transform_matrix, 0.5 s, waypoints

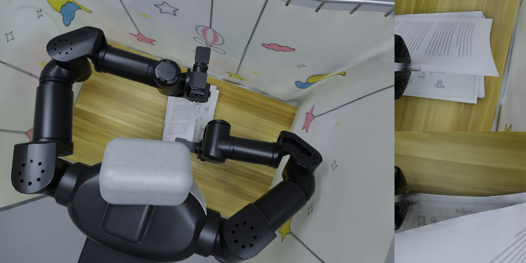R 178 -99 31, -2 9 -100, 99 13 -1, 9. L 357 -15 199, 0 0 -100, 19 -98 0, 9. Camera 176 -77 1125, 7 2 -100, 33 -94 0
right matrix: -0.127 0.992 -0.019 0.178 0.987 0.129 0.093 -0.099 0.095 -0.007 -0.995 0.031; gripper: 0.009
left matrix: 0.982 0.188 0.004 0.357 0.188 -0.982 0.003 -0.015 0.004 -0.002 -1.000 0.199; gripper: 0.009

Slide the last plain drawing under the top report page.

right matrix: -0.178 0.984 -0.018 0.189 0.980 0.179 0.086 -0.102 0.088 -0.002 -0.996 0.033; gripper: 0.000
left matrix: 0.982 0.188 0.001 0.356 0.188 -0.982 0.006 -0.015 0.002 -0.006 -1.000 0.199; gripper: 0.000
